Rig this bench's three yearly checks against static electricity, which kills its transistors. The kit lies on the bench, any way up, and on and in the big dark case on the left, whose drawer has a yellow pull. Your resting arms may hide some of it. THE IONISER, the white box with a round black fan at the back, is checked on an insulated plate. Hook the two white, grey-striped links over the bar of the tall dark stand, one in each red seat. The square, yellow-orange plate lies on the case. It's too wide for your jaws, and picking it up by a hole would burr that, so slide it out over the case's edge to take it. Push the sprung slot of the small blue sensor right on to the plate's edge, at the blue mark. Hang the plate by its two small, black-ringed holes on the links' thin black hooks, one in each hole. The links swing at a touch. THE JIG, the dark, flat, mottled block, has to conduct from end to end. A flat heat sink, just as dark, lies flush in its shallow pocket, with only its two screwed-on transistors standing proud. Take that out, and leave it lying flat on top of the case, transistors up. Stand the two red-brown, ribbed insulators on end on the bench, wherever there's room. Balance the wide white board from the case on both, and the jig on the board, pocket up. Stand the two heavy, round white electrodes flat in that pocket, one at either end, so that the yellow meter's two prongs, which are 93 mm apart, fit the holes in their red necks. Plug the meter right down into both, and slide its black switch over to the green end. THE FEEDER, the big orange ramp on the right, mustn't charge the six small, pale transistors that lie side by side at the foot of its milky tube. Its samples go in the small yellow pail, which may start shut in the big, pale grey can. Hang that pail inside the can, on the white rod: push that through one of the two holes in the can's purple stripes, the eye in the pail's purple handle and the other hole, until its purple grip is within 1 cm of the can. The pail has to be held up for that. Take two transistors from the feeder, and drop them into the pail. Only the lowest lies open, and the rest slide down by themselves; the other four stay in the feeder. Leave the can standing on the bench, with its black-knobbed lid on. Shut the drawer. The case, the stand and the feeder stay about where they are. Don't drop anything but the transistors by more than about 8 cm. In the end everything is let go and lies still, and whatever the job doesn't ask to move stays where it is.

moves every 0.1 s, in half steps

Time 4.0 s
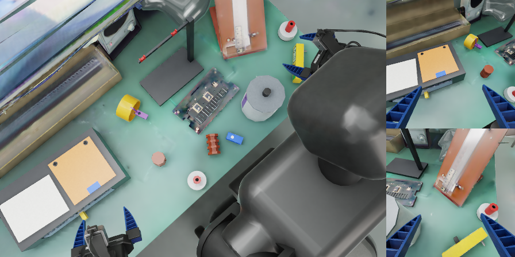C579 R581766362431559542552500585102e662697279 L449740239475560576595499531102e528713174

L492514497497496497500
L483528496496494496500
L469550495492490494500e481484485
L458568492489486491500e473482481
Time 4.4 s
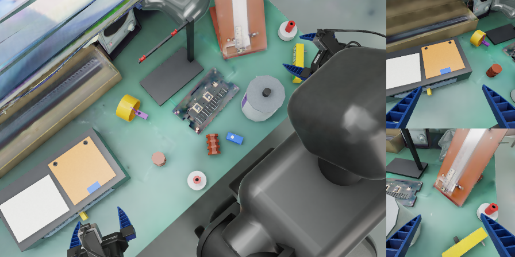C579 R581766362431559542552500585102e662697279 L444747237472564572593498538102e526712174

L456590486482484486460
L450598488481480485460
L447598494480482486460
L448600493477484486476
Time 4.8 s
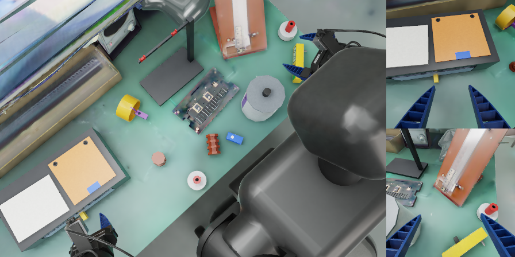C579 R581766362431559542552500585102e662697279 L433768234471577556586495551053e516714176

L452588494478488490489
L458580497479490492500
L466566498482490492500
L470552500485494495500
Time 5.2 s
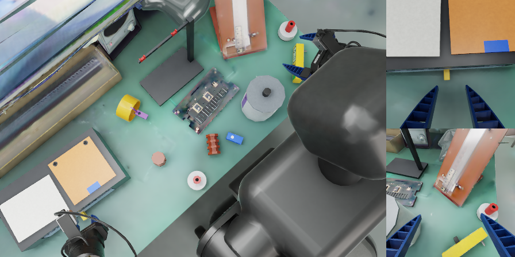C579 R581766362431559542552500585102e662697279 L425783232472586542581498559046e507716181

L477536499487496498500
L484526500493496498500
L493512501
L499504501
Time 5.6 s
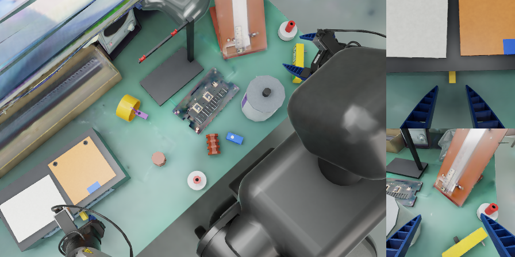C579 R581766362431559542552500585102e662697279 L422788232472588537580500561046e503717184

hold
hold
L495516507
L491530514497502500500
L490540519
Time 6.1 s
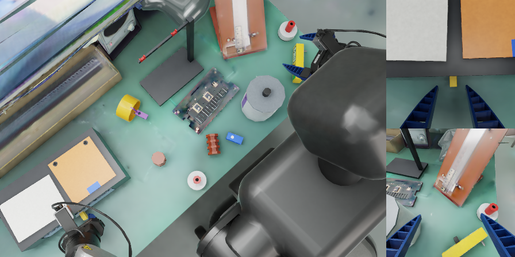C579 R581766362431559542552500585102e662697279 L421792233472589536580501560046e501718186

L489542523
L492534518
L495524512
L497512505
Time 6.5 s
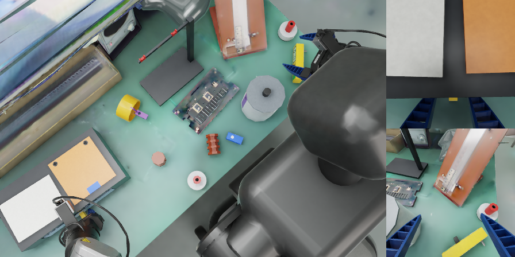C579 R581766362431559542552500585102e662697279 L419798236472589537580500560046e499720190

L501504504
L500500503500500500460
L501500501500500500460
L501500501500500500469
